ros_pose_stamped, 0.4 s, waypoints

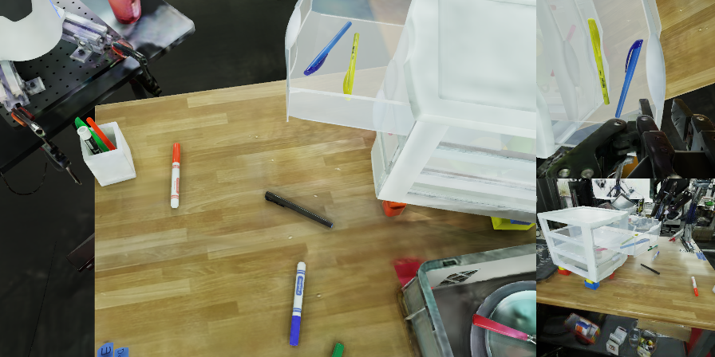R 517 233 338, 27 18 -95, -87 -37 -32, 21. Camera 860 -186 777, -32 35 -88, 73 68 1
pose: {position: {x: 0.5175, y: 0.2334, z: 0.3375}, orientation: {x: -0.825, y: 0.540, z: -0.066, w: 0.150}}
gripper: {position: 0.0206}

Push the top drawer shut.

pose: {position: {x: 0.4732, y: 0.1871, z: 0.2925}, orientation: {x: -0.856, y: 0.481, z: -0.092, w: 0.168}}
gripper: {position: 0.0204}
